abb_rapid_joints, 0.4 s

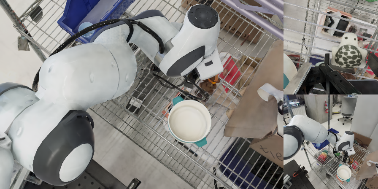R joints 14 67 -22 -72 21 135 63, 743 -43 14, 2 -10 -99, 95 31 -2, 68. Camera 352 -157 1075, 21 18 -96, 65 -76 0
MoveAbsJ [14.1,66.7,-22.4,-71.6,20.7,134.5,62.5], vmax, fine, tool0;
g_MoveTo 68.3;

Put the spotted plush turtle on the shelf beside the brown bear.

MoveAbsJ [14.4,65.7,-22.5,-72.7,20.6,134.6,62.5], vmax, fine, tool0;
g_MoveTo 67.8;
